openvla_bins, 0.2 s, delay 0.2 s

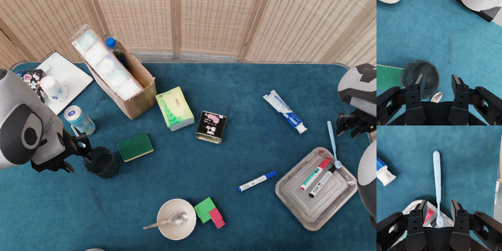R 525 22 821, -2 52 85, 99 12 -5, 39. L -311 106 705, 14 57 81, -85 49 -21, 44. Camera 865, 2 -36 -93

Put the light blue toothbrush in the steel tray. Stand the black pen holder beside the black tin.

128 130 133 128 128 128 116 128 129 131 128 128 128 132
